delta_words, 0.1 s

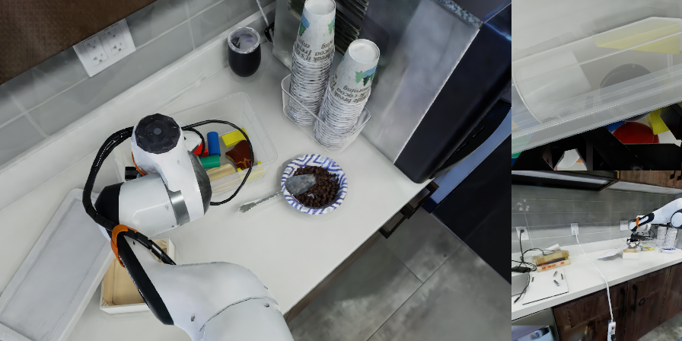R -211 863 413, -19 96 21, -98 -17 -12, 68. Camera 896, 1 89 46, 100 -1 0

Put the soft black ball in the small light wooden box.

R left 1 down 6 near 5 ccw 9 open 1
